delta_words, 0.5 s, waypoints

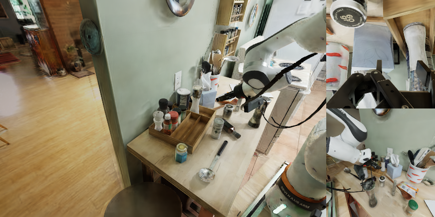R 335 469 784, -43 67 60, -82 -2 -57, 56. Camera 629, 0 57 82, 100 0 0

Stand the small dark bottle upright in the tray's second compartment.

R right 59 down 72 near 111 tipnear 12 cw 7 tipright 9 open 1
